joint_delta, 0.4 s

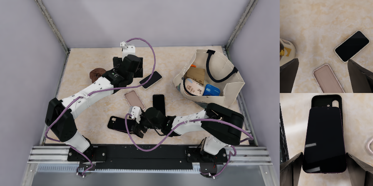R joints 65 91 31 32 -9 -3, 141 63 63, 20 85 -48, 96 -26 -6, 72. L joints -42 92 78 -21 -37 -21, 389 81 234, 88 1 -47, 0 -100 -2, 86. Camera -163 -5 955, 49 4 -87, 1 -100 -4

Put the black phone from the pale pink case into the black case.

R499529503557502503489 L500500500500500500501
